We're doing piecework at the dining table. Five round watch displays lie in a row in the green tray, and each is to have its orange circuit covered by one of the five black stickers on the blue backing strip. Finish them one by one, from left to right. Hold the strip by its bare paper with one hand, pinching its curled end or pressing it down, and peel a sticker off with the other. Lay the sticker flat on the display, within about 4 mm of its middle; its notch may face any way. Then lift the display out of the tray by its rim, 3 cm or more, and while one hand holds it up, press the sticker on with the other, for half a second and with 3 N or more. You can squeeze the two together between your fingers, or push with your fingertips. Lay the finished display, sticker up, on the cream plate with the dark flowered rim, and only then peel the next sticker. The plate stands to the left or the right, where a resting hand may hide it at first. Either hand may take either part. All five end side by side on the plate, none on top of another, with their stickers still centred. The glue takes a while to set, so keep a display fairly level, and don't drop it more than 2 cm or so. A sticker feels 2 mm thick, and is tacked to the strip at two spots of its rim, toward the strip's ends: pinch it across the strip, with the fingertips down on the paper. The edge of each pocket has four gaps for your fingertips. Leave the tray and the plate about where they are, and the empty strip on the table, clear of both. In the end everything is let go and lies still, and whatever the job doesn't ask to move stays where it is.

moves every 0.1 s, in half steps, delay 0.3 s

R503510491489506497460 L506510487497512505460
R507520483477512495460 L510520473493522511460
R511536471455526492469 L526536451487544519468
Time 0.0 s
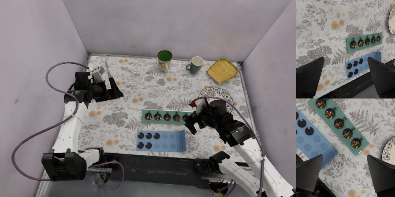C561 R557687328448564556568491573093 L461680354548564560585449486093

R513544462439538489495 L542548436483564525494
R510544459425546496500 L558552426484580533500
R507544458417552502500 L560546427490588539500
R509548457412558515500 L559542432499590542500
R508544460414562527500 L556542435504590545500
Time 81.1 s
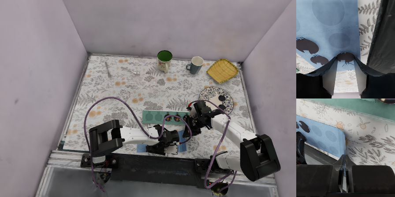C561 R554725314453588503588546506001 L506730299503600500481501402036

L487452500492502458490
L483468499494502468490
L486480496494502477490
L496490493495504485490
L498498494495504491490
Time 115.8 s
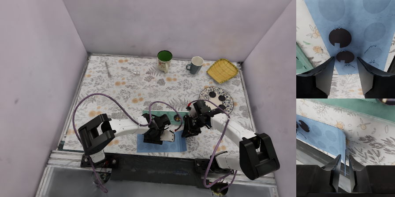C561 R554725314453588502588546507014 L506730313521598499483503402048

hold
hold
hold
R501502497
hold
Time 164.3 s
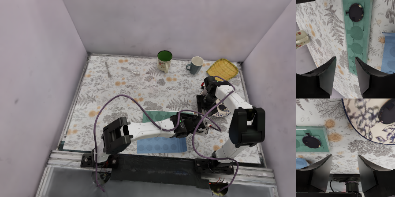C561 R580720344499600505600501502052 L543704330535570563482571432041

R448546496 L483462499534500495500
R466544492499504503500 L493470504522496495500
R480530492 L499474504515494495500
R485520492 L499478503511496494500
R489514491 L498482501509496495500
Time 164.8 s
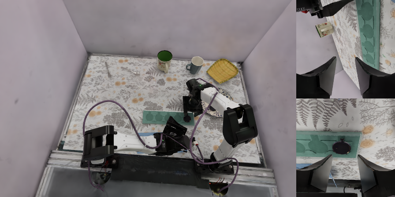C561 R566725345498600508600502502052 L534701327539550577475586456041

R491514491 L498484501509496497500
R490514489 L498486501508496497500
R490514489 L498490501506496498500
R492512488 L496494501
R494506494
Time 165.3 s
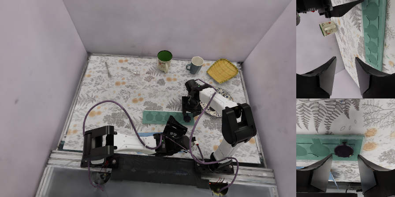C561 R565726345498600509600502501052 L534699327539547579477588459041

R497502497
hold
hold
hold
hold
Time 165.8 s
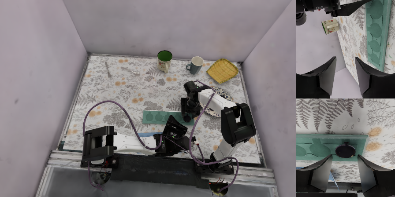C561 R564727344497600508600503501052 L534698328538545581478589461041

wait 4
R501504497497500499500
R501508497
R501514496495500497500
R502518493492500496500
R503518495492500496500
R503514495495500497500
R503508497
R502504499497500499500
R503504501
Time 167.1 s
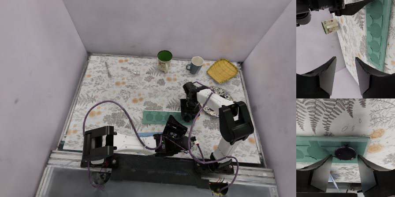C561 R564731343498600504600501501052 L534698328538545581479589460041

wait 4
R501500502499500498494
R501500502500500500494
R501500502502500499489
R499498503502500499489
R499498503503500501489
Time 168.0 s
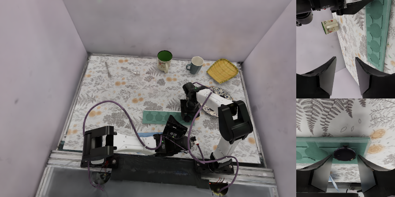C561 R564731342499600503600501501048 L534698328538545581479589460041

R499498503503500501489
R497490503503500501494
R497482503505500503494
R498450494503508501494
R497418486498516501504
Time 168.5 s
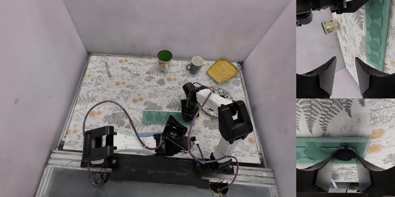C561 R564731342499600503600500501045 L534698328538545581478589460041

R481380487497542499500 L527468506517510482500
R466350488497564497500 L554438510534520463500
R457352491499570498500 L550426511559532451500
R458368487497566499500 L543414509581540439500
R473404484496548501500 L537472515572542463500
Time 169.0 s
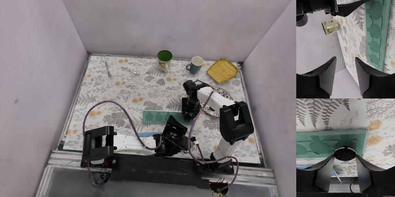C561 R563723343500600502600500491045 L534698328540543581479590462041

R485426486498532501500 L539532521563544485500
R495452485498520501500 L536546526550532492500
R499464484500510500500 L533536529535520492500
R501472485 L527490525523510486500
R502474487 L525448513515506476500
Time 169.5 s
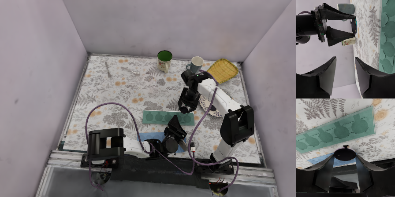C561 R555706345500600504593502463045 L540699329561516578487599490041

R501474489 L521446506509504478500
R501474489 L518460504508504485500
R501474491 L516468505506502487500
R501476496 L515470506504502488500
R500484500 L515474506505502490500
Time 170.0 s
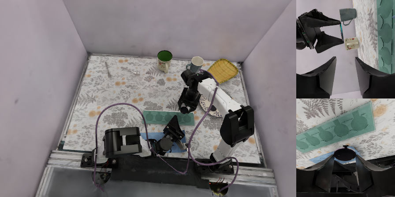C561 R555705344500600502592501460045 L541705332564509576486599500041

R501496502 L510482505504500492500
R500504500 L505492503
R500506500
R500506500 L501510502
R500506500 L499512503
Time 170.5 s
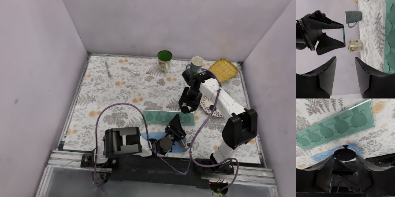C561 R555701343499600504591502460045 L543701332566504575491600503041

R501506502 L501512502
R501506502 L500510500
R500506500 L498508501
R501506502 L498504501
R500506500
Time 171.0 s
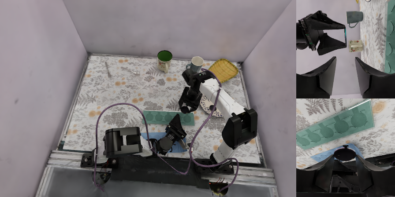C561 R555701343499600504591502460045 L543701332566503575492600503041

R500506500
R502506499 L507504508498498501523
R502504499 L516506516498498501522
R501506497 L527508523497496499516
R501506497 L530512526
R501504497 L534510525499496496500
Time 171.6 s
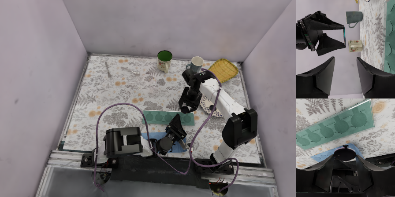C561 R555701343499600504591502460045 L544701333566503575492600503063

R501504497 L534504525501498496500
R502504499 L533498523500498494500
L528494520500498494500
L522494516500498494500
L518500511
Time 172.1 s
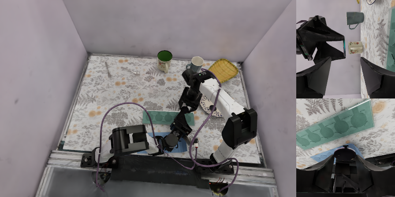C561 R555701343500600504591502460045 L551702338563501578495600503063

L510506505
L505506503
hold
hold
hold
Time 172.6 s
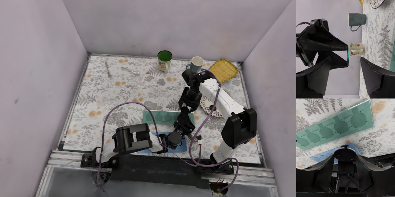C561 R555702343500600504591502460045 L554701340562498578498600504063

L502502499498502501492
L502502499498502501492
L502502499500502500484
L500500500499500498484
L500498500499500498484
L499498498499500498484
L499498498500500500484
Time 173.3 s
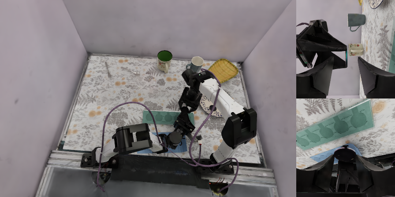C561 R555702343500600504591502460045 L554701340563499578497600504045

L500498500500500500484
L500498500500500500484
L500498500500500500486
L500498500500500500488
L500498500500500500491
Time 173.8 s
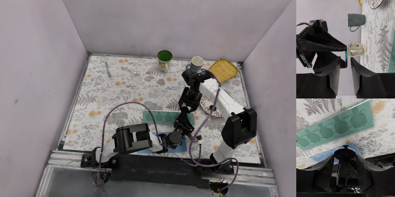C561 R555702343500600504591502460045 L554701340563499578497600503017

L500496500502500499494
L500496500501500497495
L500496500
L500496500
L500496500
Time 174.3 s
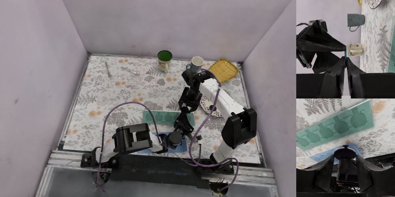C561 R555702343500600504591502460045 L554702340563500578497600503005

L500496500
hold
hold
hold
hold
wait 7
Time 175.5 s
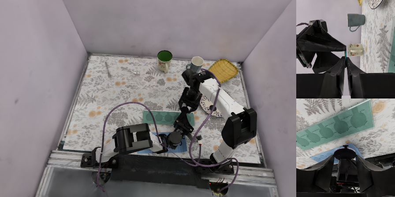C561 R555702343500600504591502460045 L554702340563499578497600503005

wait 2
R500500500500500500490 L500498500500500500540
L500496500500500500540
L500498500500500500538
L500506500499500504507
L500508500498500507500
L500508500498500507500
L500508500498500507500
L500506500
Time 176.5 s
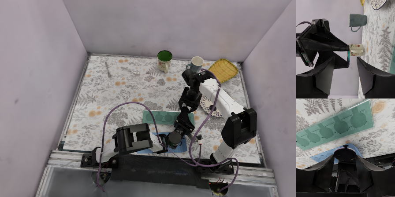C561 R555702343500600504591502460044 L554700340563497578500600504048

hold
hold
R507500508
R511500515 L498494501
R531502536500496500490 L498492501
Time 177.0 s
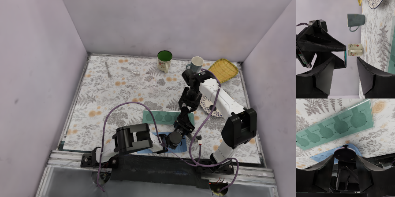C561 R555702343500600504591502460044 L554702340563500578496600503048

R548502556500494500490 L500492500
R579512579504492501490 L500492500
R601522587506490500490 L500494500
R618538583506490500490 L481490494
R626546587506492500490 L463490489501498497500
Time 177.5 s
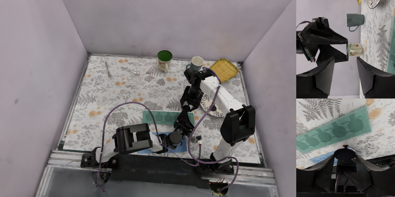C561 R559704348500600502592501460044 L554702340563500578496600503048

R619548587508492499490 L405514481487486513500
R613544585511494501490 L355546477476472529500
R598542579513494500490 L313564482456444546500
R588540574512496498490 L294570484443420557500
R568544564512496498490 L300550487433406552500
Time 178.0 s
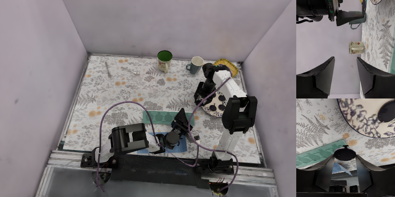C561 R582713360500600498591499458044 L547700339561502579495600501048

R552548556512496498490 L292538489428394549500
R537544540510496499490 L304526494416388539500
R527540531508496499490 L303502496405376525500
R521530525508496497490 L306484506404374511500
R517524520506498498490 L311478514401372501500
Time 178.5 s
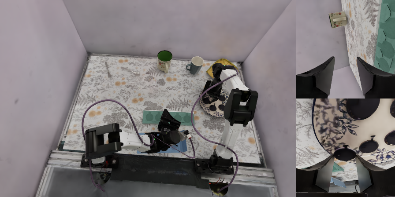C561 R596725370500600500591500458044 L526703337531536588484593468048

R513514515 L321488513406382497500
R511510509 L336504508415394499500
R511506507 L359522494430416504500
R511504507 L393538477447444511500
R511504507 L434548461465474520500
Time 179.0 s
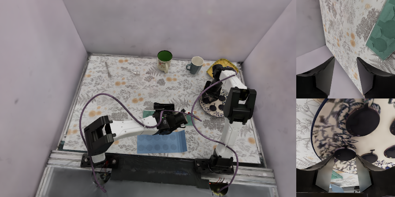C561 R597729372500600502591501460044 L511694347498565576519575436048

R511504507 L470544461475490519500
R511504507 L484534476485496518500
R508502504 L489528485489498516500
R504502501 L491524491492500515500
L493524492492500515500
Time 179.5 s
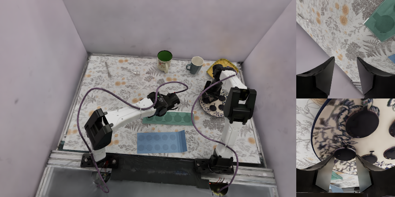C561 R598729373500600503591501459044 L498695346482579558536560429048

L494522494494500513500
L496512495497500509500
L497502497
L498496501
L499496503
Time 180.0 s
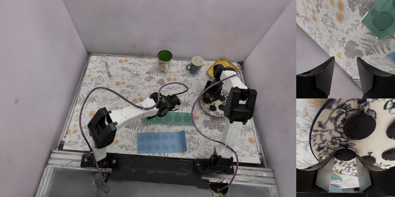C561 R599730373501600503591501460044 L497699345477580555534559427048

L499496503
L499496503
L499496503
L499496503
L499496503
L499496503
L499496503
R500500500500500500514 L501496502
R500500500500500500507
R500500500500500500505
